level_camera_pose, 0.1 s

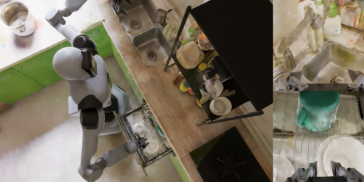R 97 1709 -26, 50 86 13, 47 -14 -87, 28. L -53 1230 914, 77 56 -31, -38 1 -93, 90. Camera 1873, 0 97 24, 100 0 0
R524927244550586513547486413028 L487808479577556469462501407090

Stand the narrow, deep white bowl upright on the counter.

R526930244550586513547486413027
